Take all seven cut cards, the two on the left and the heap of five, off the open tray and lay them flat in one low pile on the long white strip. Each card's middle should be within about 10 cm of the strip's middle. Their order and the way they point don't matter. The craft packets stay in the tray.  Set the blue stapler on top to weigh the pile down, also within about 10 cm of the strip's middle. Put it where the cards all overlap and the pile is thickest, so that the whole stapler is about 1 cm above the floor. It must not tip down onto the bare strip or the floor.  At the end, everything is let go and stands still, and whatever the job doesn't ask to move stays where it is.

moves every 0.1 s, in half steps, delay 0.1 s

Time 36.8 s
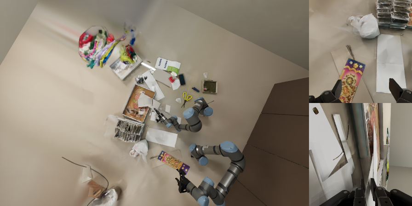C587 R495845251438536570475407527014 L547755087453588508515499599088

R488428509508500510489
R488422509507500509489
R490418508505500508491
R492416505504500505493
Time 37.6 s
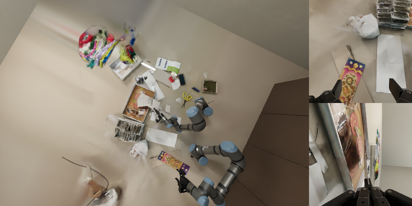C587 R493828252437530571480405522002 L547755087453588508515499599088

R500486500
R500492500
R500494500
hold
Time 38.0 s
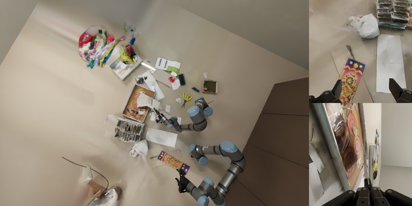C587 R493826252437530572480405522002 L547755087453588508515499599088

hold
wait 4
R517486487502498501498
R533468475502498504498
R566452451504494505498
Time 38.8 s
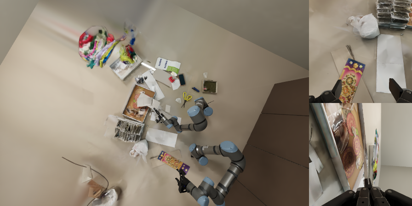C587 R494825252437530571480405522002 L547755087453588508515499599088

R595442430506492506498
R623454410506486506498
R640472397504482505498
R653488391503480502498
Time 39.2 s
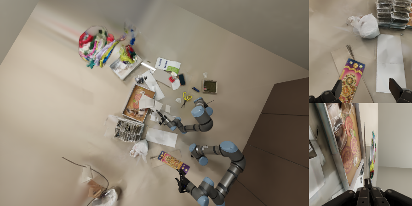C587 R504819244434527570481404520002 L547755087453588508515499599088

R658500387502478501498
R662506387500478500498
R665508386500478500498
R665510386500478500498
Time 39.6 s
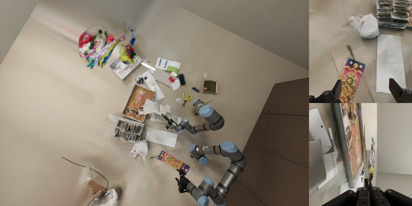C587 R522818230428526564480403517002 L547755087453588508515499599088

R667512387500478500498
R667510387502478501498
R668510388502476501498
R659518396502478501498
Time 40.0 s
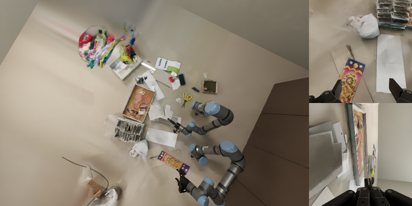C587 R541820215422527557478404516002 L547755087453588508515499599088

R650526403502480501498
R627548419502484501498
R605566432501490503498
R575572452501494503498
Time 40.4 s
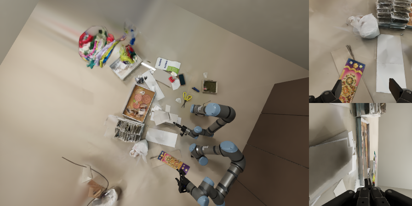C587 R559823203418526550477404513002 L547755087453588508515499599088

R553572466
R535564481499498497514
R522558487497498494506
R516554493494500490510
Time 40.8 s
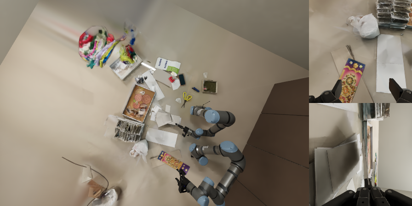C587 R567831198416526548478403513002 L547755087453588508515499599088

R513552494494500487510
R510552494492500486507
R509552496492500486500
R508552495492500486507
